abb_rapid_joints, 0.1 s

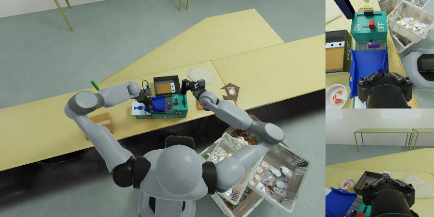R joints 18 39 -49 110 103 -27 37, 636 -70 288, 81 35 -48, 40 -92 0, 0. L joints 116 51 -60 -96 -71 13 38, 485 140 126, 4 -42 -91, -100 -9 0, 5. Camera -95 41 1249, 46 3 -89, 6 -100 0
T_ROB_R: MoveAbsJ [17.6,39.3,-48.8,110.5,102.8,-27.2,36.8], vmax, fine, tool0;
T_ROB_R: g_MoveTo 0.0;
T_ROB_L: MoveAbsJ [116.3,50.7,-59.9,-95.7,-71.0,13.0,38.4], vmax, fine, tool0;
T_ROB_L: g_MoveTo 5.0;

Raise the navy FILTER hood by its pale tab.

T_ROB_R: MoveAbsJ [17.8,39.2,-49.0,110.4,103.0,-27.2,36.7], vmax, fine, tool0;
T_ROB_L: MoveAbsJ [116.5,50.9,-60.1,-95.7,-71.1,13.2,38.2], vmax, fine, tool0;
T_ROB_L: g_MoveTo 0.0;
